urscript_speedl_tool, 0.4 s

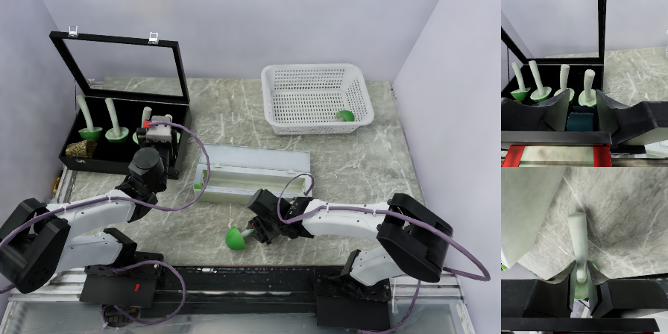R 30 903 315, -25 91 32, 52 41 -75, 16. L -229 754 540, -7 3 100, 99 13 7, 45. Camera 939, 2 87 50, 100 -2 0

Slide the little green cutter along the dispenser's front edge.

speedl(in_tool([0.007, 0.010, -0.031, -0.07, 0.04, 0.00]), a=5) # right
rq_move(133) # right
speedl(in_tool([0.026, 0.048, -0.049, -0.69, -0.12, 0.19]), a=5) # left
rq_move(115) # left
